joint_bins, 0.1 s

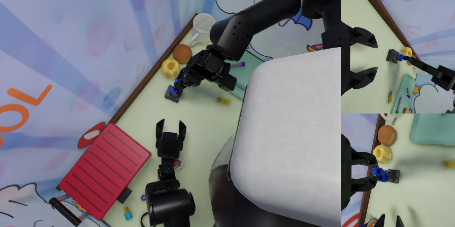R joints -42 -64 65 -130 63 -37 67, 344 -171 115, 37 10 -92, -26 96 0, 25. L joints 19 33 -33 -134 1 40 -19, 273 -28 79, 40 -71 -57, -87 -49 0, 60. Camera 200 85 871, 12 -17 -98, -82 -58 0

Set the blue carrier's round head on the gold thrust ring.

128 128 128 128 128 128 128 33 128 128 128 128 128 128 128 166
